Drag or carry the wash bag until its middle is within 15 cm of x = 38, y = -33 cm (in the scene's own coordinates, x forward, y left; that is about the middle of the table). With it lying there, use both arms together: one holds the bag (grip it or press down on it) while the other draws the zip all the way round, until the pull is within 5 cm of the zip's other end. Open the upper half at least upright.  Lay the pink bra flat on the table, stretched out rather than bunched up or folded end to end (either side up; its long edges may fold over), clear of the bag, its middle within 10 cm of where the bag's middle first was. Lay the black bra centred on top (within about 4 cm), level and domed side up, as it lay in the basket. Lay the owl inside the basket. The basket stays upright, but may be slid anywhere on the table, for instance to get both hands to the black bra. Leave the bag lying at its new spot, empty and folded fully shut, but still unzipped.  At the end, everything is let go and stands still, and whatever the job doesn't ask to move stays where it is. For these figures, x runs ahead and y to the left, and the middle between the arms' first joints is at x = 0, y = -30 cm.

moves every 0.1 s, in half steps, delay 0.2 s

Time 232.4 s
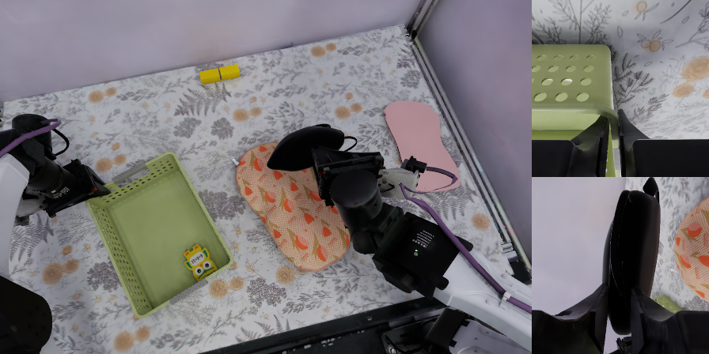C570 R526636316492543590513590458020 L411678307501600500448501586007

R639516546500506498490
R637514547500504498490
R625522544502502499490
R613526543502500499490
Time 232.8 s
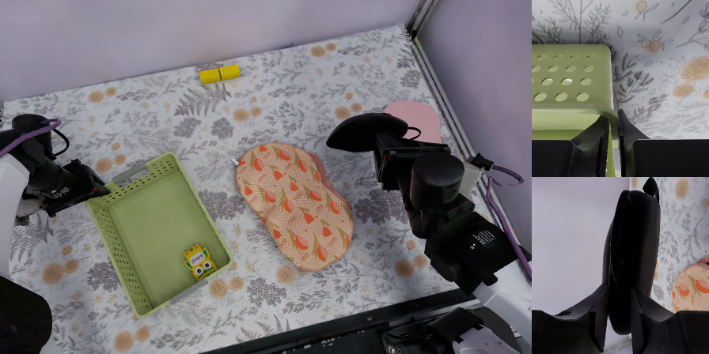C570 R555637323507541591506591458020 L411678307501600500448501586007

R589538539502496499490
R573546537504492501490
R557562537502488500490
R551570536502484500490
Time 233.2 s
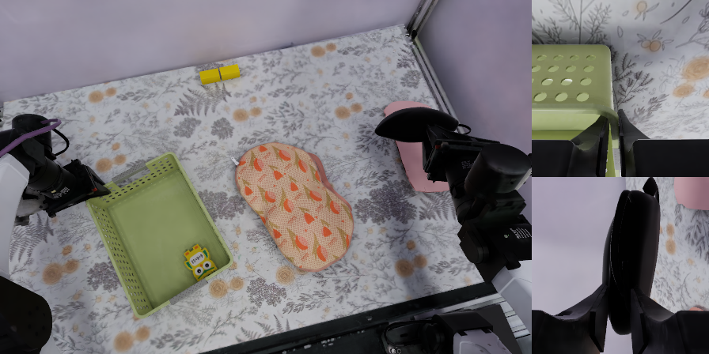C570 R578641328517540590502591459020 L411678307501600499448501586007

R539570533504482501490
R531566531508482500490
R518554527508482500490
R512542526511484499490
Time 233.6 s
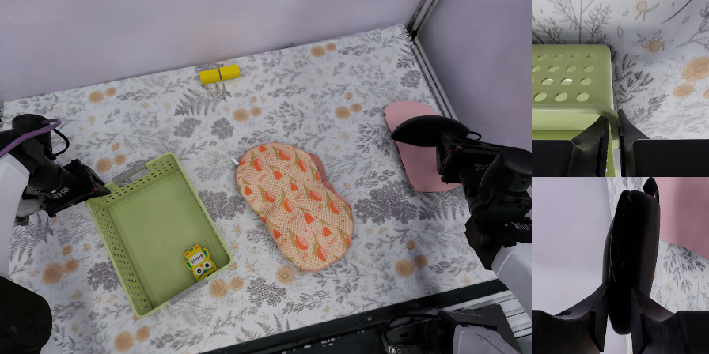C570 R590654331518543588500590456020 L411678307501600499448501586007

R502516523511484499490
R495502519511486499490
R490494516508488500490
R489498512506490500490
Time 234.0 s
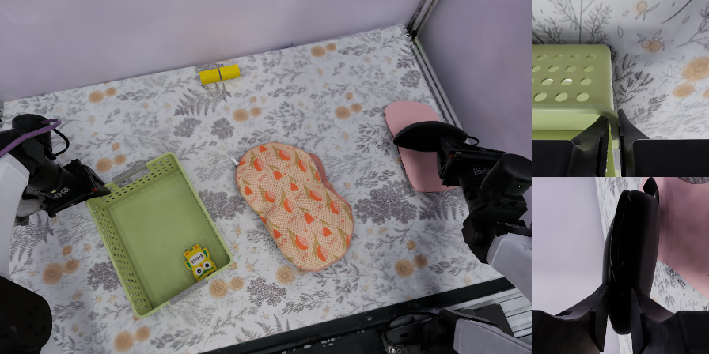C570 R593661333516543589501590457020 L411678307501600499448501586007

R490506508502490500490
R490510508500490500490
R492510506498492501490
R495506503
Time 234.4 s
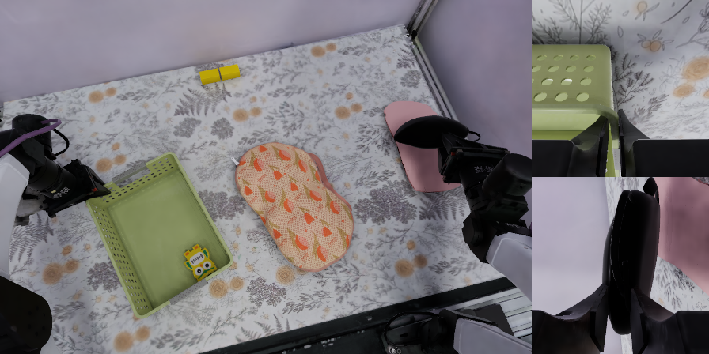C570 R593659334515539591503592460020 L411678307501600499448501586007

hold
R501494502
R503494503
R503496503
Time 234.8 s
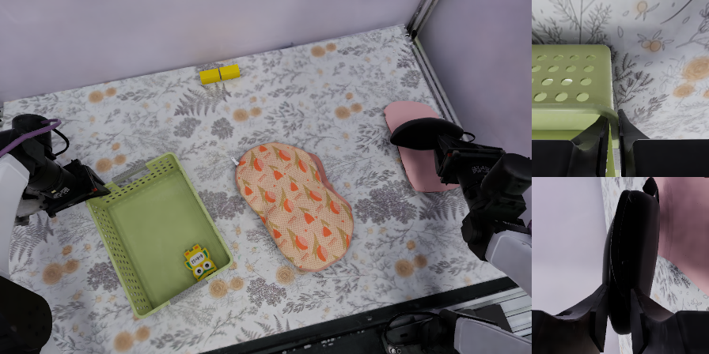C570 R592661334511541591503591459020 L411678307501600499448501586007

R503496503
R501496504
R501496504
R501496504
R501496502
R501496502
R501496502
hold
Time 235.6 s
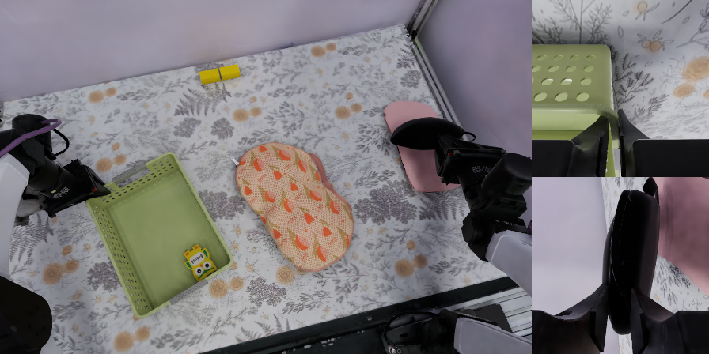C570 R592661334511540591503591459020 L411678307501600499448501586007

hold
hold
hold
hold
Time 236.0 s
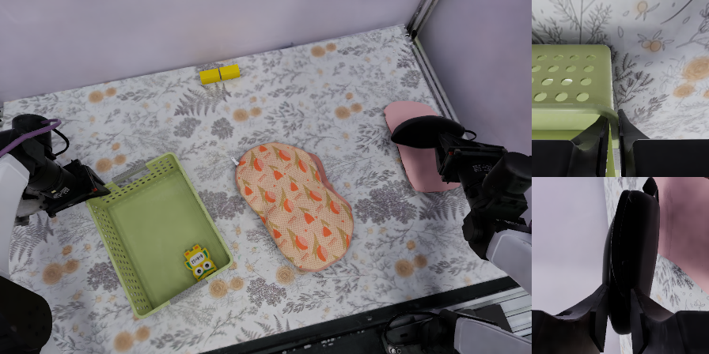C570 R592660335511540591503591460020 L411678307501600499448501586007

R503512505
R508520510
R511528515
R514524518
R513514522509500498490
R512508524511498497490
R512514519507498498490
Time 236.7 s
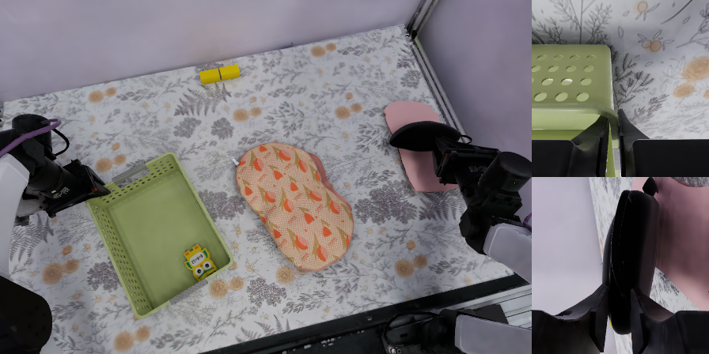C570 R594667336512543589502590456020 L411678307501600499448501586006

R512518518
R508512510
R503508505
R500506498
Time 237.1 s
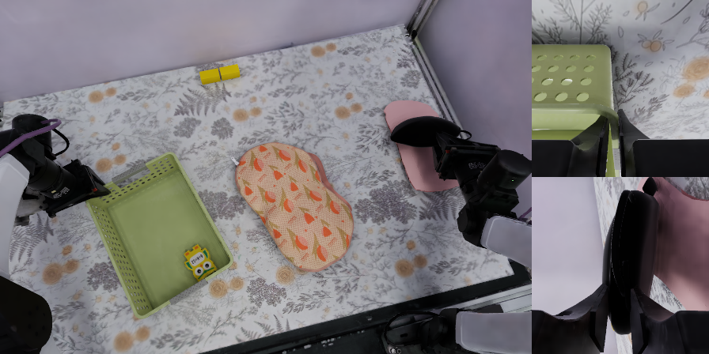C570 R595668339511540591502591459020 L411678307501600499448501586006

R501506496
R501506496
R501506496
R501506496
R501506496
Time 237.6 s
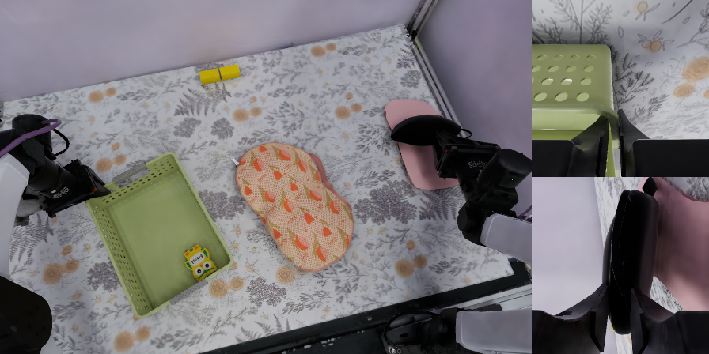C570 R595669340511540591503592460020 L411678307501600499448501586006

R501506496
R499506496
R499506496
R499506496
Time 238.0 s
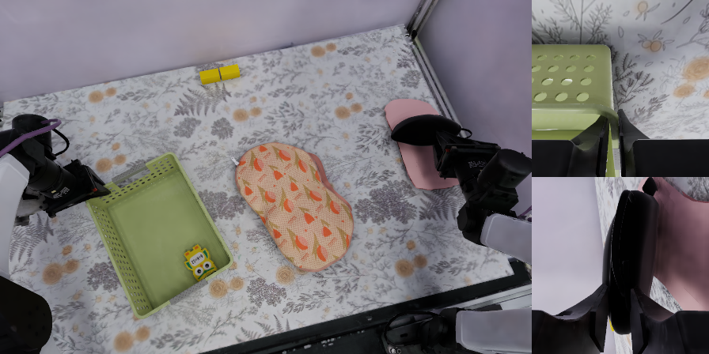C570 R595669340511539591503592460020 L411678307501600499448501586006

R499506496
R492504490496502501540 L500500500500500500540
R487504484491502502540 L500500500500500500540
R481504479487502503540 L500500500500500500536
R476498473485502502520 L500500500500500500505
R474498473483502502516 L500476500
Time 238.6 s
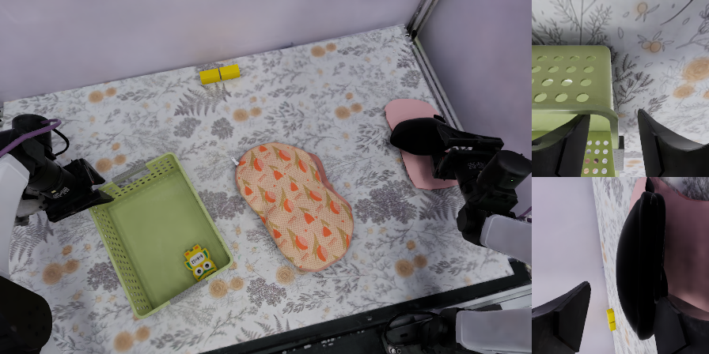C570 R595670339511541591503591458058 L411678307500600499448501586044

R472506472479500503510 L500452500
R478522472470502505500 L499424504
R484532473463502507500 L499404504
R487532478461502507500 L495404488502500499500
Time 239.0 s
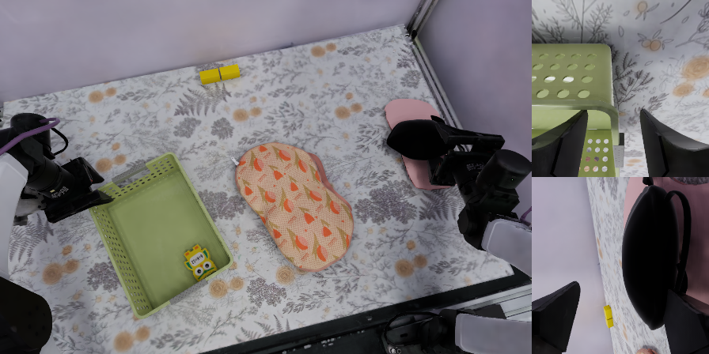C570 R593669336511546588503589454076 L411675307500600500448500586047

R489526485461502507500 L491416471500500498500
R489526485464502505500 L475424446500500498500
R490530483464502505500 L457410435506500500500
R489536479462500505500 L443402434514500503500
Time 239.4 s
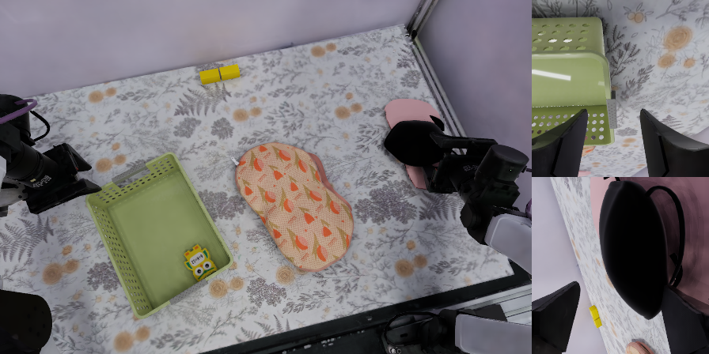C570 R592674333510560579500580439076 L411663308499600503449497586047

R489542477462500505500 L441410431514500503500
R489540477464500503500 L457438442510502502500
R489536477468500502500 L470460455508504502500
R489528477475500502500 L483484471
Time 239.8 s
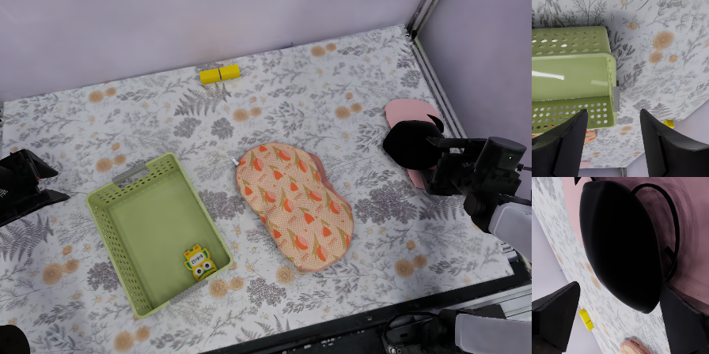C570 R592679332508571570498570429076 L402649299496599510448489585047

R489518477479500501500 L490494483
R488512472485500500500 L493496496
R488506466488500499500 L494496500
R487500462490500498500 L493494502
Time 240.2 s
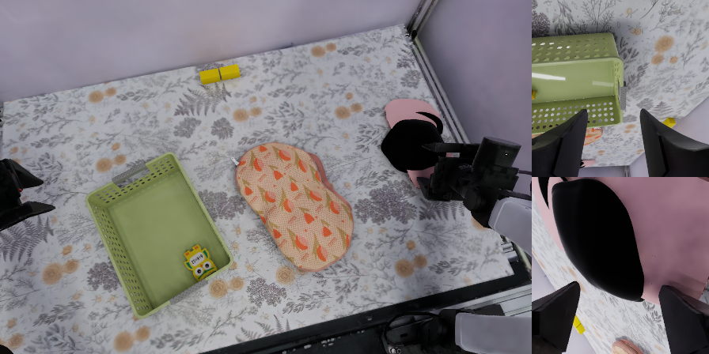C570 R591683329507577563497563423076 L400646294495599510449489585047

R487498453490500498500 L493494502
R488480451490500499500 L493494502
R487464455488500499500 L496494501
R488434458485500500500 L500494502
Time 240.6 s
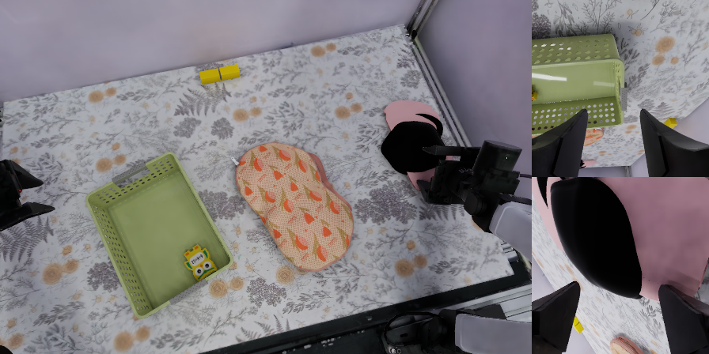C570 R591682326507577563497563423076 L400646294495599510449489585047

R490412460485500500500 L501494502
R491398469486500498500 L504496501
R492400467486500498500
R490428460482500499500
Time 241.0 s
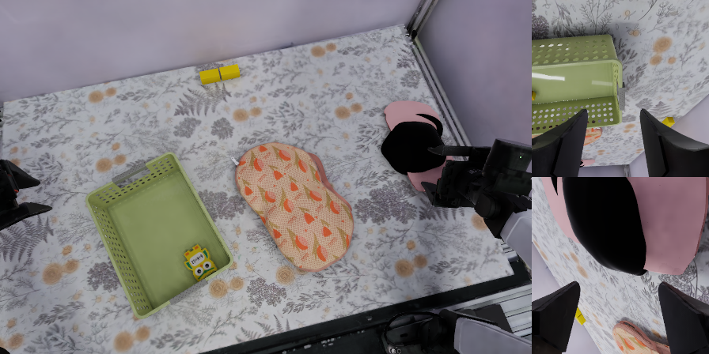C570 R590671323507578562497563422076 L399646294495599512449488585047

R489450456479500501500
R490474460481500501500
R492486467485500500500
R492492475490500499500
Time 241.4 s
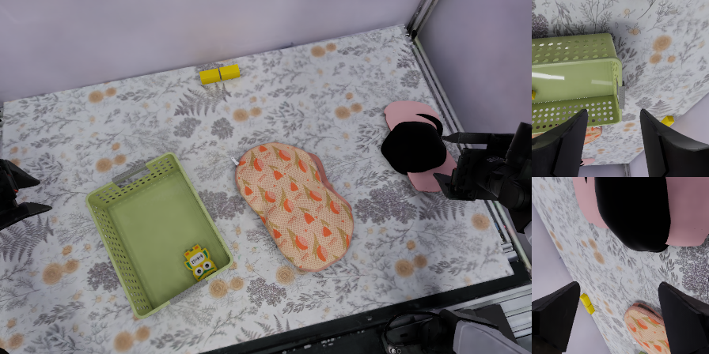C570 R590659322507579561497561421076 L399645294496599512449487585047

R495490480492500500500
R494486484
R495486486
R496486491
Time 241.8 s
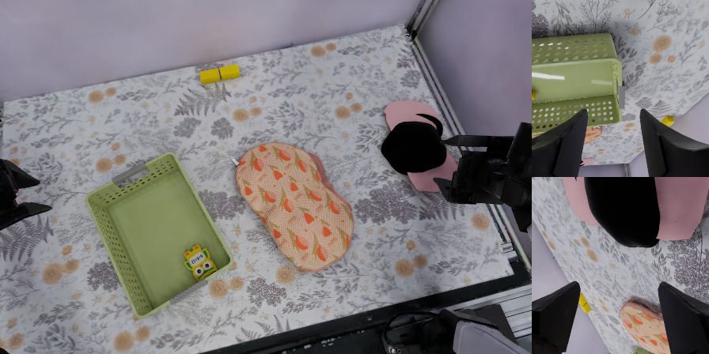C570 R589659320506581558497558419076 L399645294496599512449487585047

R498490493
R497498495
R497502497
hold
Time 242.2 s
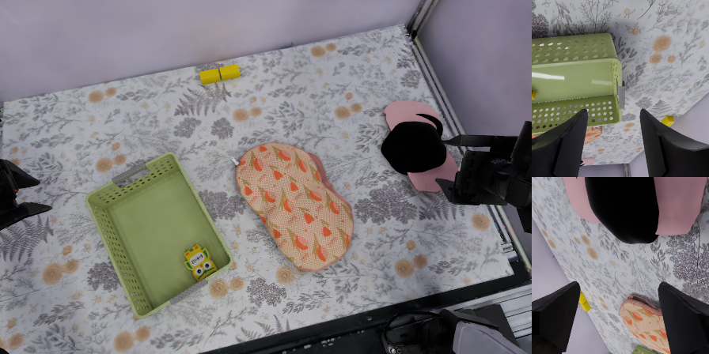C570 R589657319506582557497557418076 L399645294496599512449487585047

hold
hold
hold
hold
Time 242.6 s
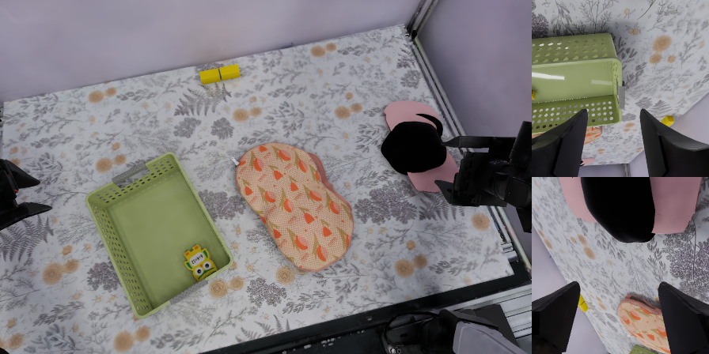C570 R589658318507583556497556417076 L399645294496599512449487585047

hold
hold
hold
hold
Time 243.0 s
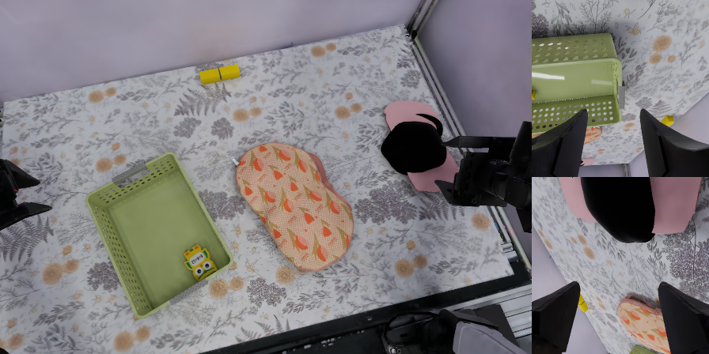C570 R589658318507583556497556417076 L399645294496599512449487585047

hold
hold
hold
hold
